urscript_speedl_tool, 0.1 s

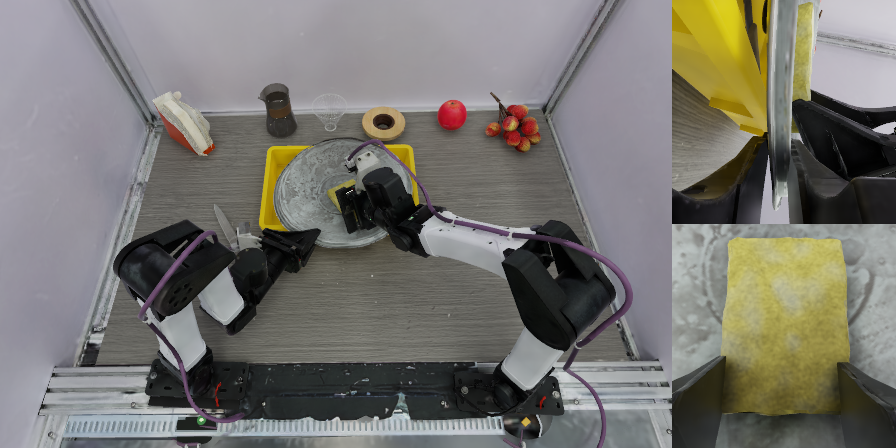R 31 761 481, -40 57 71, 87 0 49, 64. L -73 775 420, 45 20 87, 2 -98 21, 9. Camera 853, -2 87 50, 100 3 0

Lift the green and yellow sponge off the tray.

speedl(in_tool([0.165, -0.008, -0.165, 0.24, -0.17, -0.23]), a=5) # right
rq_move(184) # right
speedl(in_tool([-0.003, 0.001, 0.004, 0.00, -0.02, -0.04]), a=5) # left
rq_move(109) # left
